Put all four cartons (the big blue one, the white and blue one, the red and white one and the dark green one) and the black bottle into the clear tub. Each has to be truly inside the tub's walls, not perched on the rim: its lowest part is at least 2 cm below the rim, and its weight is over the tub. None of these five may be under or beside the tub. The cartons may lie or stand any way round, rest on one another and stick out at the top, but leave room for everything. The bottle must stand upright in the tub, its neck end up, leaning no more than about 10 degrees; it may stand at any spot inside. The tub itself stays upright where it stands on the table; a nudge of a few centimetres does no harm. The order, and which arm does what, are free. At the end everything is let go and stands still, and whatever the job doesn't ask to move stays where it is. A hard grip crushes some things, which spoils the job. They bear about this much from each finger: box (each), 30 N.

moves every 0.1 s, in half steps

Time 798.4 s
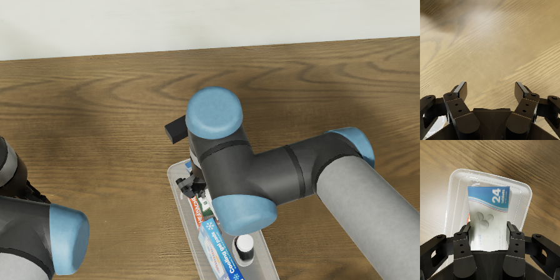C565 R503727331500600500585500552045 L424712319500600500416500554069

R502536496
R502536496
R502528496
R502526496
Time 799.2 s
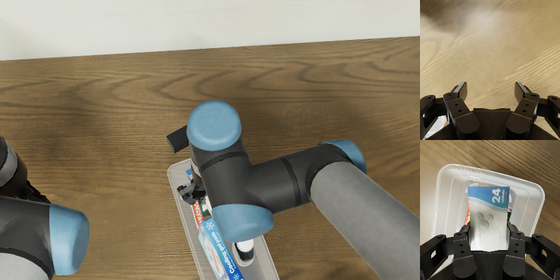C565 R503736331500600500585500552045 L424712319500600500416500554069

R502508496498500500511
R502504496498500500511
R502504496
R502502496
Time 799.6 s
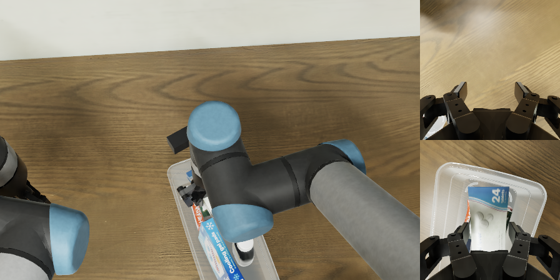C565 R504737331500600500585500552056 L424712319500600500416500554069

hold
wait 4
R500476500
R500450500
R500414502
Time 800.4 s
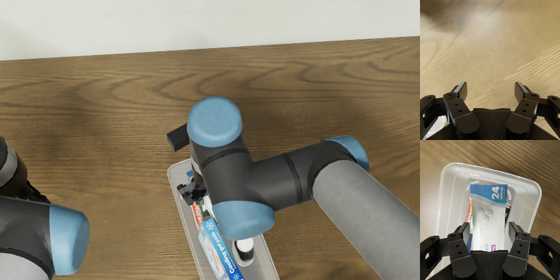C565 R504732330500600499585500552056 L424712319500600500416500554069

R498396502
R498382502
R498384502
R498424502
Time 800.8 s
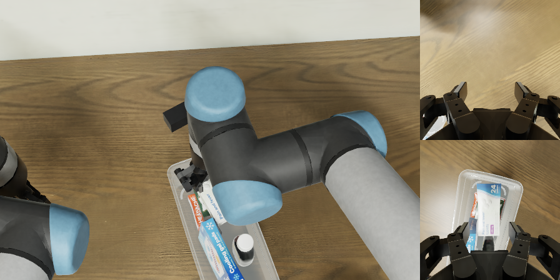C565 R504713330500600499586500552056 L424712319500600500416500554069

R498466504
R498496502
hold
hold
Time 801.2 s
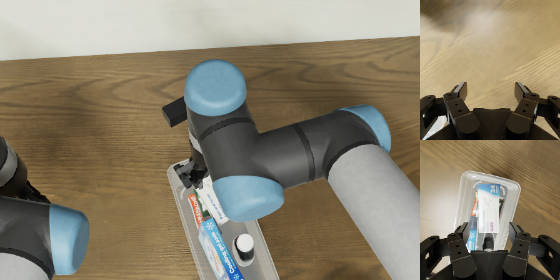C565 R504710330500600499586500552056 L424712319500600500416500554069

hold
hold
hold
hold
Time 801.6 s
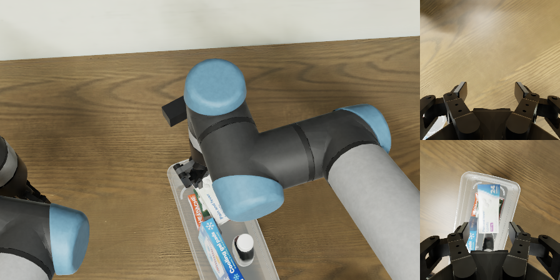C565 R504710330500600499586500552056 L424712319500600500416500554069

hold
hold
hold
hold
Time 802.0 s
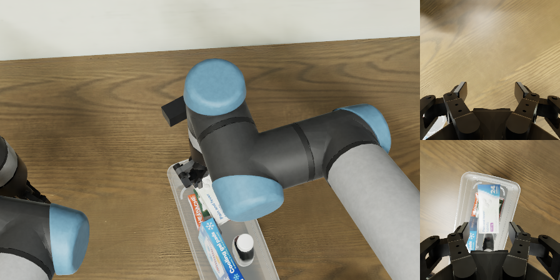C565 R504710330500600499585500552056 L424712319500600500416500554069

done
